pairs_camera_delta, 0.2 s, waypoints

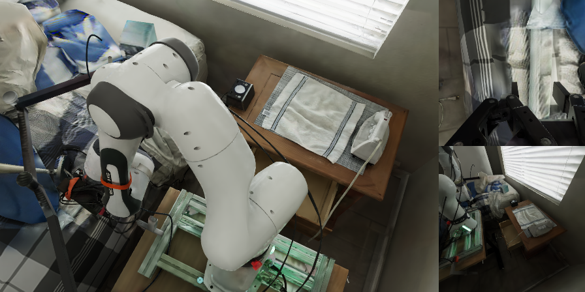R -425 158 1129, -43 46 78, -80 -60 -9, 49. Camera 1433, 1 -45 -89

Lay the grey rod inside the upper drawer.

position x=-20 y=+7 z=-3 rotation rx=+0.1 ry=+1.0 rz=+1.0 grip=+1
